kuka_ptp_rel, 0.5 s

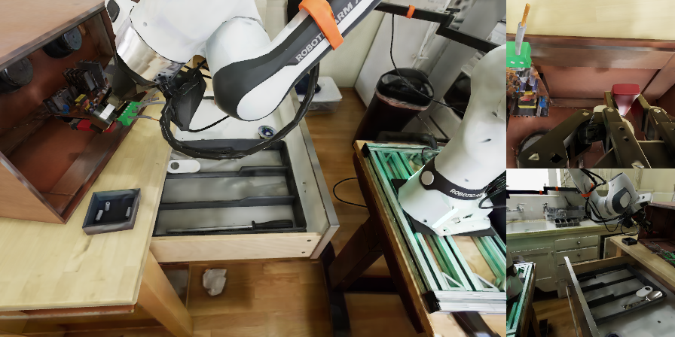R joints -1 21 0 -114 -27 177 28, 761 22 120, 68 -3 -73, 5 100 1, 23. Camera 494 381 414, -3 -67 -74, -100 -2 6

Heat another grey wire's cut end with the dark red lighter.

PTP_REL {A1 0.57, A2 12.95, A3 0.36, A4 14.01, A5 1.80, A6 -1.40, A7 -0.58}
GRIP(0.2)
